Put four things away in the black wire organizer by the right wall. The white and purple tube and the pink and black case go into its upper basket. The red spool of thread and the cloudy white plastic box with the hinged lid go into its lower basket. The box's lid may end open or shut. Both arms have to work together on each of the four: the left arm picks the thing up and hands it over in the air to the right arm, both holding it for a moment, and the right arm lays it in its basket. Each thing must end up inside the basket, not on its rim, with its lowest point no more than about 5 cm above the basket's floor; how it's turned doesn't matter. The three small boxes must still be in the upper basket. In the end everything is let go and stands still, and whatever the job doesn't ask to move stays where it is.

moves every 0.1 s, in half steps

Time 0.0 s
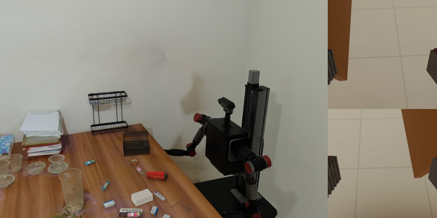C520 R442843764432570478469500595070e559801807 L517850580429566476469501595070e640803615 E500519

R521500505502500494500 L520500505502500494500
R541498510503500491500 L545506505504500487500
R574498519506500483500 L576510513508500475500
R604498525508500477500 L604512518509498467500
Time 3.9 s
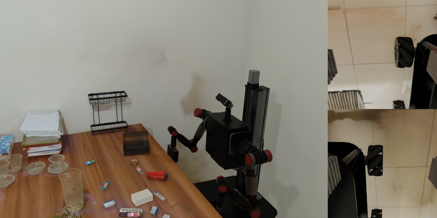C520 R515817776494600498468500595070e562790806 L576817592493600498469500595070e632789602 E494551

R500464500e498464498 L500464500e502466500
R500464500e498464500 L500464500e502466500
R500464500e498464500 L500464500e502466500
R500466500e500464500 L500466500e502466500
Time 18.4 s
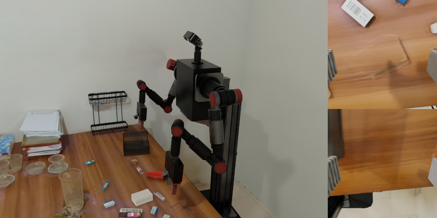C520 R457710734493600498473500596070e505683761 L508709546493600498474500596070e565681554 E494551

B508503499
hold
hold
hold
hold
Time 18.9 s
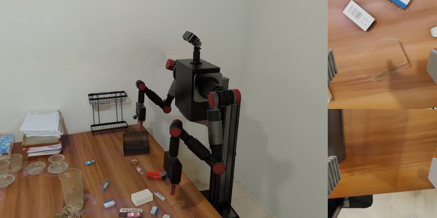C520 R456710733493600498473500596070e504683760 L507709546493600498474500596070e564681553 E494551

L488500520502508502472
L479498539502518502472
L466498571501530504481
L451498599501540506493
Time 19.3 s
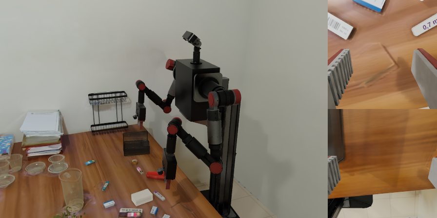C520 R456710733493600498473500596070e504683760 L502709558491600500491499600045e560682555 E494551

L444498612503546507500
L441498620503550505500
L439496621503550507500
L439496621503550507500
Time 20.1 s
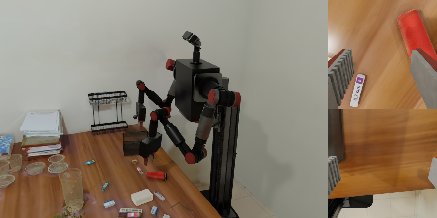C520 R456710733493600498473500596070e504683760 L476709610487598513562498578044e534677570 E494551

L440514618503548507500
L442530616501546506500e454474557
L450546603501542504500e470480560
L453556596503536505500
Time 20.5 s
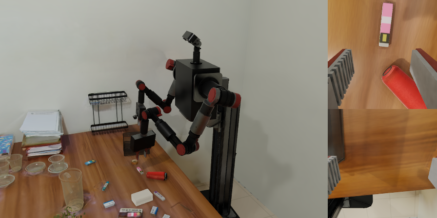C520 R456710733493600498473500596070e504683760 L464717635488597519585500553044e525672580 E494551

L466546567501526504500
L479532543502518502500
L490514521502508500500e502498527
L497500504e507502517
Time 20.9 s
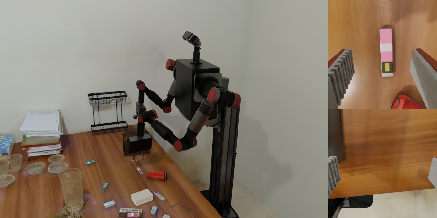C520 R456710733493600498473500596070e504683760 L460723642489597521590501543044e522669585 E494551

hold
hold
hold
L502518502498498500500
L505536505
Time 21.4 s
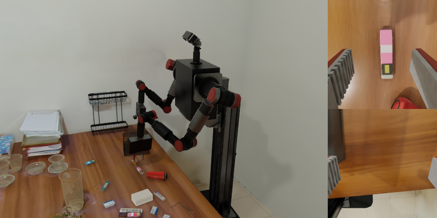C520 R456710733493600498473500596070e504683760 L460726643489597521590501544044e523670587 E494551

L507558507500496500500
L505574509500492500500e530516525
L503564509e525510533
L498546512
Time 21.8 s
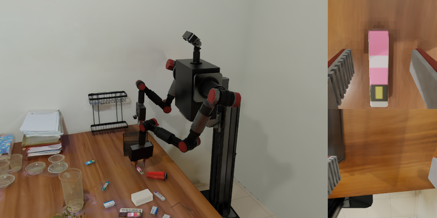C520 R456710733493600498473500596070e504683760 L461740645489597520588501547044e528672590 E494551

L496532510
L497524506
L498512502
hold
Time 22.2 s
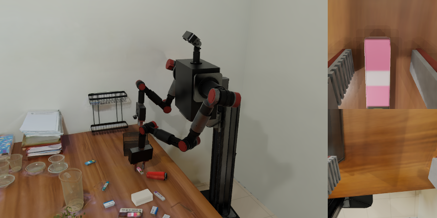C520 R456710733493600498473500596070e504683760 L461744646489597520588501547044e528672591 E494551

Le505500509
Le504500511
hold
hold
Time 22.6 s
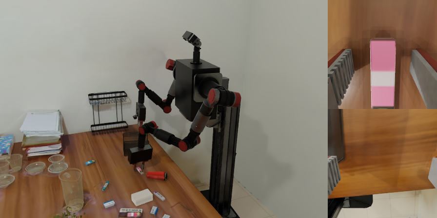C520 R456710733493600498473500596070e504683760 L460743645488597520588501547044e528672592 E494551

hold
L500498500500500500460
L500498500500500500460
L500500500500500500467
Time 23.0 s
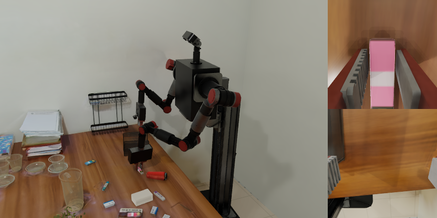C520 R456710733493600498473500596070e504683760 L460743646488597520588501547019e528672592 E494551

L500500500500502500479
L500500500500502500485
L500498500500500500485
L500500500500500500485
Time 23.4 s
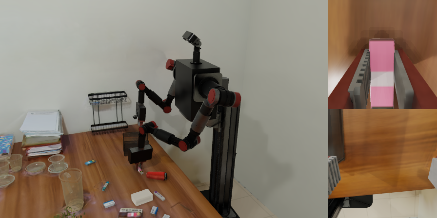C520 R456710733493600498473500596070e503683760 L460743646488597520589501546016e528672592 E494551

R500482500500500500469 L500480500
R500464498500500500469 L500456500
R498440486496500499479 L498424500502496498490
R496420473492500499491 L496398499505492497490
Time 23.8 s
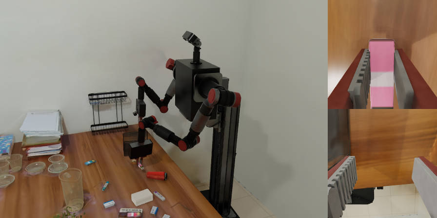C520 R456701731495600497473501596043e497681756 L460732645489597521588500548016e527672593 E494551

R494430436482502499500 L486398498515474494490
R494446404472502497500 L481408493526456490490e499494518
R495466386468500495500 L477434492531450487490
R496482382468502495500 L477456494533450485490
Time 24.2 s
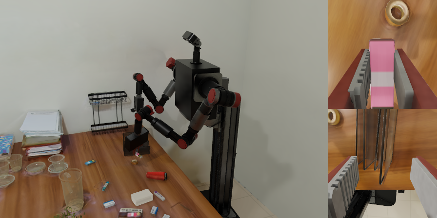C520 R454691711496597477475521594041e491677741 L455714644487593536567482572016e527670596 E494551

R498486380466502496500 L477460494533450487490
R498486380466500496500 L477462492531448487490
R498488380468500495500e529492450 L477462492533448487490
R498488380468502495500e532492455 L477462492533450485490e515506507
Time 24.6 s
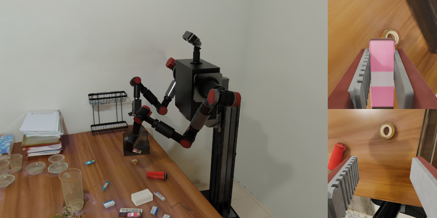C520 R453688685499589454477545587041e497676728 L451706642479583551531456584016e531671600 E494551

R497488384466502494500 L477462492533450485490e513506504
R497486382466500494500 L475460492533448487490
R498488392470502495500 L477464490528452489490
R498488402474502496500 L479466492526456488490
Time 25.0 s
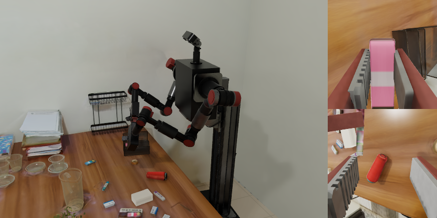C520 R453686661501576435480564574041e505674719 L445697640466573560495435576016e534672604 E494551

R499492431480500497500 L484474497522468491490e515508496
R500494453486500498500 L490482498515478494490e512514478
R500496478494500499500 L496494497507490497490
R501498494
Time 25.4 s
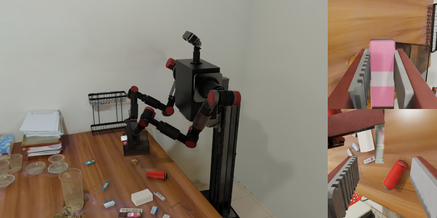C520 R452685652502570429482570569041e507672716 L443694639460569561481429568016e536673603 E494551

hold
hold
R501510484
R499520469500502500500
R501532456
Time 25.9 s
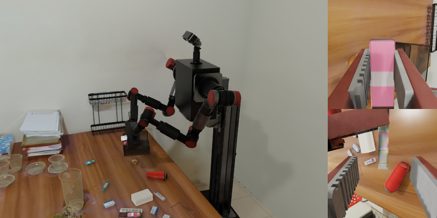C520 R452688647502570428482571568041e509672715 L443694639460569561482429568016e536673603 E494551

R501542447500502498500
R503536460
R501526472
R500512486500500500460
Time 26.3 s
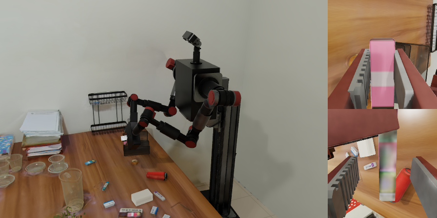C520 R453695640502570428483571569035e512672714 L443694639460569561482429568016e536673603 E494551

R501502496500500500460
R500500500500500500470
R500500500500500500482
R500500500500500500490
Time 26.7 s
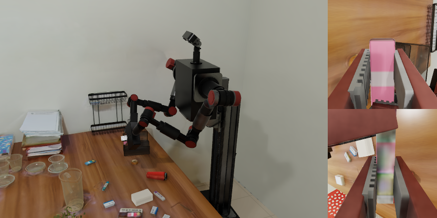C520 R453695640502570429483570569010e512672714 L443694639460569561482429568016e536673603 E494551

R500500500500500500490
R500498500500500500490
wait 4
L500498500500500500527
L500500500500500500527
L500500500500500500520
L500498500500500500508
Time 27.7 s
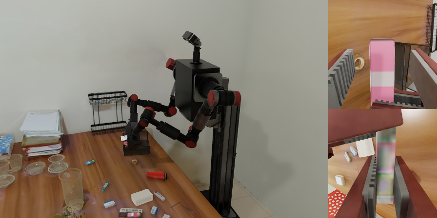C520 R453695640502570429483570569010e512672714 L443694639460569561482429568042e536673603 E494551

hold
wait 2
L509484485
L519468473
R493494519504500503490 L538464445492510501500
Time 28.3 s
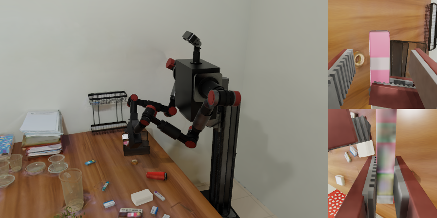C520 R453695640502570429483570569010e511672714 L447690635461569561483430569042e536673601 E494551

R486488538507500505490 L556466420484520501500e481512432
R477478567515500509490 L560508419473536502500e483514410
R466470592518502511490 L562550423463550502500
R459464609520502514490 L564564422459554501500
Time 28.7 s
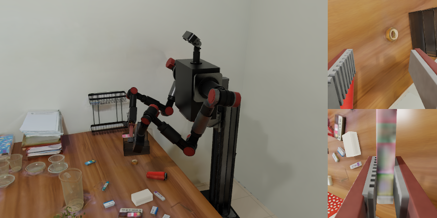C520 R448690656497578437478561576010e504673718 L460694618477581553508447584042e533676584 E494551

R456464618522500514490 L562566421459554501500
R453462620524500514490 L560564423461552502500
R456460618524502514490 L562564423461552502500
R454460618522502514490 L562564423461552502500
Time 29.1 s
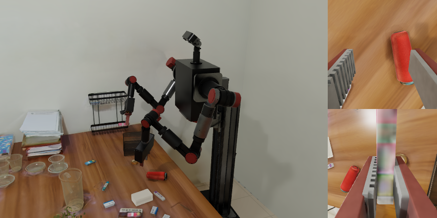C520 R439683678490586450474546585010e491672725 L471706604491593536540471587042e535677570 E494551

R455462620522500514490 L562568421459552501500
R455462620524500514490 L559566427461548502500
R455460620524502514490 L556564430463546502500
R456460618522502514490 L541548448474536500500
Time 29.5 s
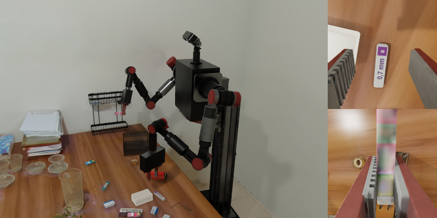C520 R429674707479592468470526592010e474667740 L486723587499600506573497568042e543678555 E494551

R456460618522502514490 L528532464482524499500
R456460618524502514490 L513514482492510501500
R455460620524502514490e454466594 L503502494
R459462621522500514490e463466599
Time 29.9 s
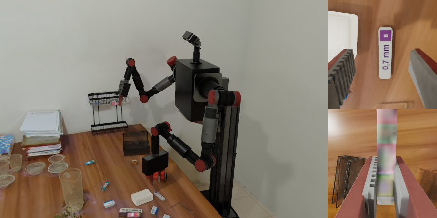C520 R419665733469594484468506595010e463660757 L488726583499600500578500562042e545678551 E494551

R461462623522500512490
R469470625521502506490
R476478628520502501490
R488488630519502493490
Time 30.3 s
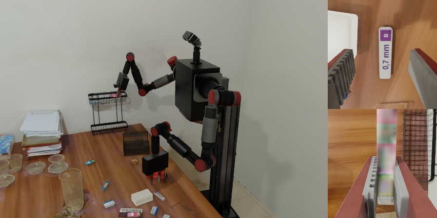C520 R413660760467594499468490594010e460653776 L488726583499600500578500562042e545678551 E494551

R496494633518504487490
R497496623514504488490
R499498615514502488490e521468583
R501500587512502490490e517472566
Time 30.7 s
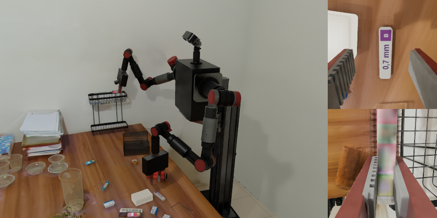C520 R413659786476597510468482593010e463647793 L488726583499600500578500562042e545678551 E494551

R500498559507502493490
R499498528
R501500506
hold
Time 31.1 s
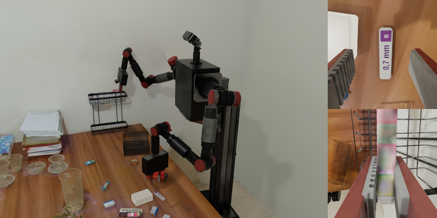C520 R414659792478597513469481593010e465646797 L488726583499600500578500562042e545678551 E494551

hold
R499514506 L504516499
R498530512 L509532497
R501554518500498500490 L512552498
R502572525 L512566498
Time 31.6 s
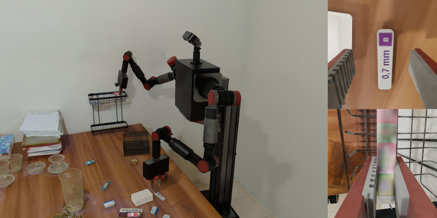C520 R413668794477597512468481593010e470650799 L489734583498600501578501562042e549679551 E494551

R502564523500498498490 L509556497
R501548518 L504542501
R502536512 L502532500
R503528509498498500490 L500524500
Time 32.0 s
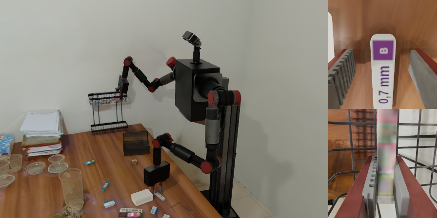C520 R413677798478597512467481592010e476655801 L490742583499600501578501562042e552679551 E494551

R501514504498498500514 L500512500
R500504502500500500513
R500500500500500500508
hold
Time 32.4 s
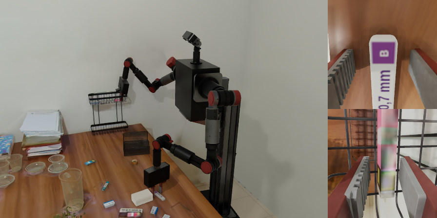C520 R413679798478597511466481592023e478655802 L490744583499600501578501562042e552679551 E494551

hold
hold
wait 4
R497482493 L500498500500500500460
R496464487 L500498500500500500460
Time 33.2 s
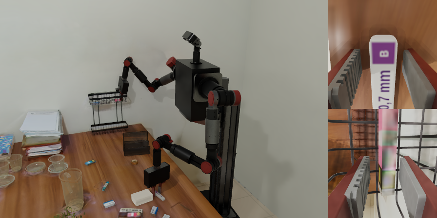C520 R413677797478597511466482592023e476654801 L490744583499600501578501562025e552679551 E494551

R493442479 L500500500500500500469
R493426470 L500500500500500500481
R493428434497500506500 L500500500500500500484
R494436400492500511500 L500500500500500500484
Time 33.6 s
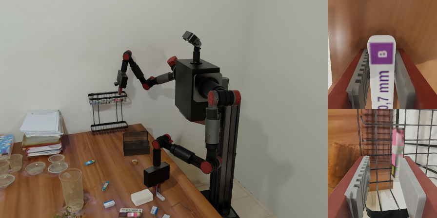C520 R412662787476596510467482593023e466649795 L490744583499600501578501562017e552679551 E494551

R498466376486498514500 L500498500500500500484
R500490364481496517500
R509504360480496513500
R515508363480498509500
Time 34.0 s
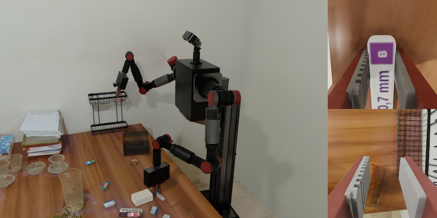C520 R413660758465594496467491594023e461653778 L490744583499600501578501562017e552679551 E494551

R528516367477498502500e504528430 L500476500
R538524366474498496500e511530431 L500454500
R546530372473498489517 L492420509502496498490
R552532373472500485517 L485390518507490497490
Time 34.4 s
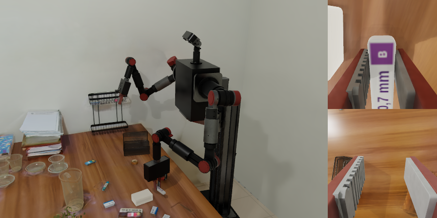C520 R421665729470593478468511594035e464661761 L490731584501600501577499564017e548678552 E494551

R554534373472500485508 L458396548519474495490
R554534373472498485500 L435412576530460491490
R554532373474498485500 L424432593536452490490
R554532371472500485500e563536442 L418448602538448490490
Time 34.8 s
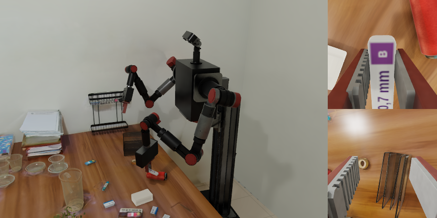C520 R432672702479589459470534589040e475669744 L476714600503597524552478583017e533675566 E494551

R554534373472500485500e571536449 L418452602540448489490
R554534375472498485500 L418452600540448489490
R555534376472500485500 L416452599538448488490
R556532376472500485500 L416452601538448488490
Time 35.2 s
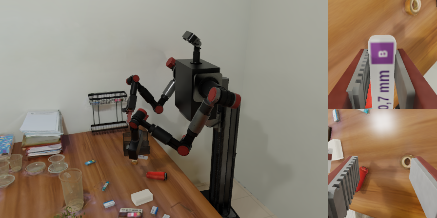C520 R443679675488580441475555580040e491675734 L458704621496585552513449585017e525671582 E494551

R555530381474498485500 L421454594536450490490
R549530389476500488500 L426456589536452490490
R536520417481500491500 L447468564526466492490
R525514445487500492500 L464476545517478497490
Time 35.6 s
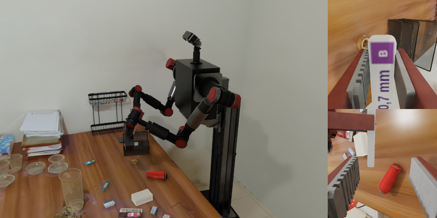C520 R452685654495570429480569570040e506678727 L444696638482572567485431570017e523667593 E494551

R513506472492500497500 L482488523508490499490
R505502493 L497498506
hold
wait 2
R498508486
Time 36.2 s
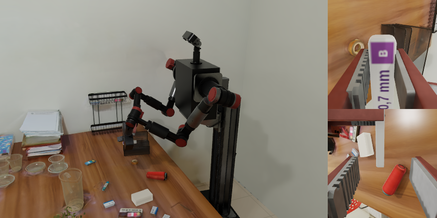C520 R453686651495569428481571568040e508678726 L443695640481571568483429568017e523667595 E494551

R495518471
R495532457
R497542447
R499536459
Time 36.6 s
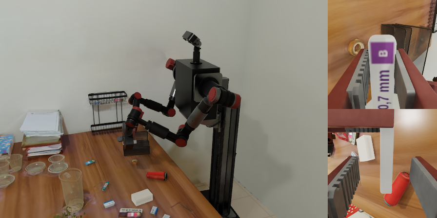C520 R452693642495569427481571568040e510677724 L443694640481571568483429568017e523667595 E494551

R497526471
R498514486500500498460
R501502496500500498460
R500498500500500500470
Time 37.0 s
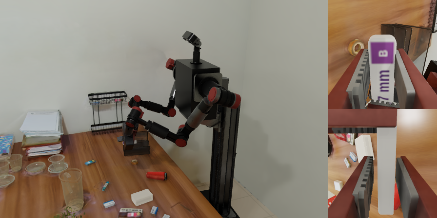C520 R452696639496569428481571568013e511677723 L443694640481571568483429568017e523667595 E494551

R500500500500500500483
R500500500500500500491
R500500500500500500491
R500500500500502500491
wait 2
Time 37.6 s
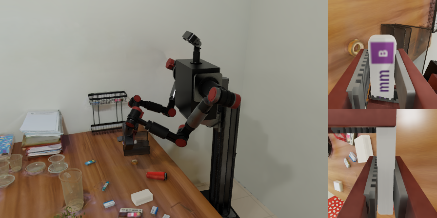C520 R452696639496569428481570568009e511677723 L443694640480570568483429568017e523667595 E494551

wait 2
L500500500500500500540
L500500500500500500540
L500498500500500500540
L500500500500500500534
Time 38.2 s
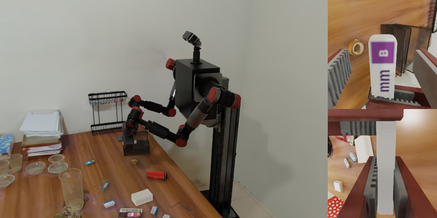C520 R452696639495569428481571568009e511677723 L443694640481570568483429568054e523667595 E494551

L500500500500500500522
L500498500500500500510
hold
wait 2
L504490490
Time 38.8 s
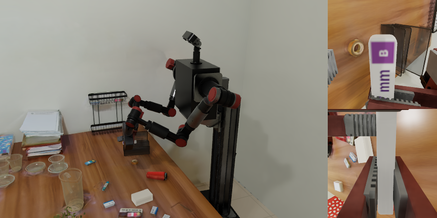C520 R452696639495569428481571568009e510677723 L443694639481570568483429568070e522667595 E494551

L505480481
R491492519504500503491 L509468469
R480486537507500505491 L511458461
R464478567515500509491 L508464467
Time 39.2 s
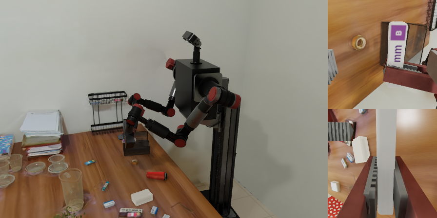C520 R450694645494572431479567571009e507677725 L445688633481570568483429568070e521666593 E494551

R450470591520500512491 L506474475
R444466606524500514491 L519504485490504498500e499504482
R438462613526500516491 L530532491480510497500e507510483
R436462615526500516491 L555562489464522496500
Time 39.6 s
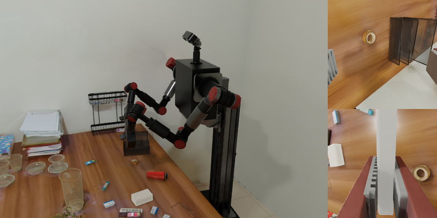C520 R438687668486582444473551582009e492675732 L450690629486578561486437577070e522667590 E494551

R438462613524500514491 L575582486452528496500
R438462613524500514491 L586592484446532493500
R438462613526500515491 L588598482444534493500
R438460613526500515491 L584594482446532495500
